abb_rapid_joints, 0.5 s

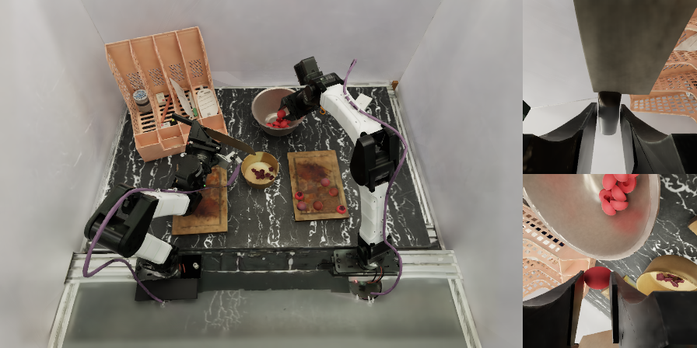R joints 22 120 113 -52 -3 84, 470 -79 176, 45 22 -86, -76 -41 -50, 26. L joints -27 84 21 65 -17 109, 378 207 227, 99 -16 4, 9 30 -95, 22. Camera -203 23 971, 48 -1 -88, -4 -100 -1
T_ROB_R: MoveAbsJ [21.7,119.9,112.7,-52.5,-2.6,84.1], vmax, fine, tool0;
T_ROB_R: g_MoveTo 26.1;
T_ROB_L: MoveAbsJ [-26.6,83.7,21.3,64.6,-17.1,108.8], vmax, fine, tool0;
T_ROB_L: g_MoveTo 21.6;

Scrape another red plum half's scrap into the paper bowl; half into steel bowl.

T_ROB_R: MoveAbsJ [16.9,127.0,116.2,-44.8,-4.7,78.2], vmax, fine, tool0;
T_ROB_R: g_MoveTo 24.0;
T_ROB_L: g_MoveTo 0.0;
